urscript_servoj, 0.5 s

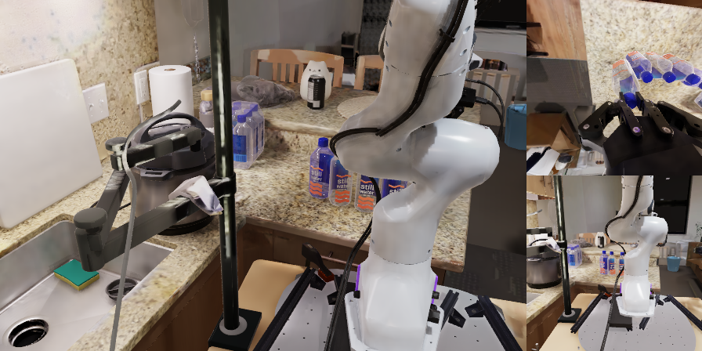R joints -3 -26 -7 -159 4 151 -5, 435 -58 408, 31 0 -95, 8 100 3, 29. Camera -768 47 823, 87 24 -43, 27 -96 0
servoj([-0.0447, -0.4506, -0.1174, -2.7766, 0.0667, 2.6344, -0.0946])
rq_move(172)

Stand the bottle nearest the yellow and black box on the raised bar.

servoj([-0.0789, -0.4819, -0.0760, -2.5996, 0.0153, 2.4176, -0.0360])
rq_move(254)
